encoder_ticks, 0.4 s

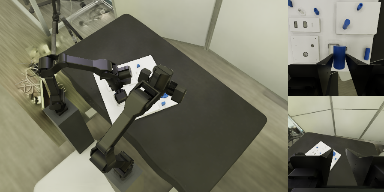R joints 1 72 96 -58 -11 -4, 332 -206 389, 81 21 -55, 22 -97 -5, 34. L joints -39 96 69 -51 -3 -15, 274 42 84, 19 -9 -98, -39 -92 1, 28. Camera -127 -505 1178, 37 35 -86, 68 -73 0
2063,2867,3139,1388,1921,2002,34,1609,3144,2832,1472,2018,1878,28

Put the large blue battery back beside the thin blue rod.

2063,2867,3139,1388,1921,2002,34,1477,3227,2828,1552,1997,1740,0
